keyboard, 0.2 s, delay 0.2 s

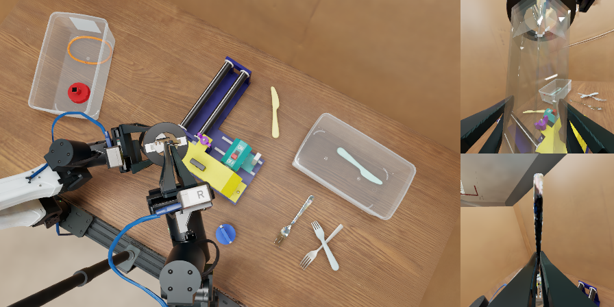R -96 471 83, -18 -29 94, 93 26 26, 5. L -158 666 130, 97 -18 13, 17 27 -95, 65. Camera 959, 0 99 16, 100 0 0

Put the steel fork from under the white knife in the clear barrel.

R> a3 f5 w1 x5 L> x40
